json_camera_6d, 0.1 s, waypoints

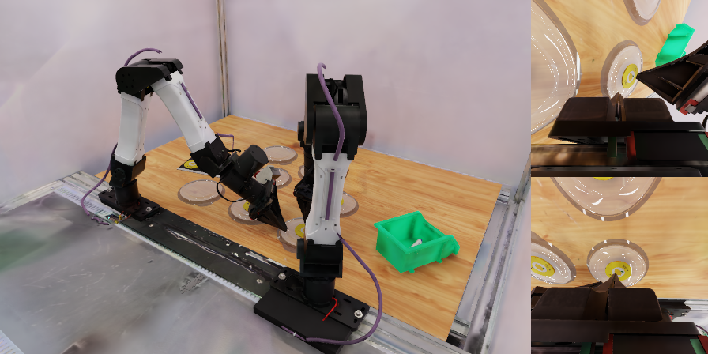R 110 102 1001, 8 77 63, 80 33 -50, 0. L 44 121 1000, 75 57 32, 64 -53 -56, 0. Camera 621, 0 -87 -49
{"right": {"position": [0.110, 0.102, 1.001], "rotation": [0.598, -0.541, 0.592, 0.798, 0.329, -0.505], "gripper": 0.000}, "left": {"position": [0.044, 0.121, 1.000], "rotation": [0.148, -0.626, 0.765, 0.640, -0.530, -0.557], "gripper": 0.000}}

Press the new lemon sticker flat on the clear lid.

{"right": {"position": [0.110, 0.102, 1.002], "rotation": [0.606, -0.538, 0.586, 0.791, 0.332, -0.513], "gripper": 0.000}, "left": {"position": [0.038, 0.136, 1.012], "rotation": [0.170, -0.632, 0.756, 0.659, -0.498, -0.564], "gripper": 0.000}}
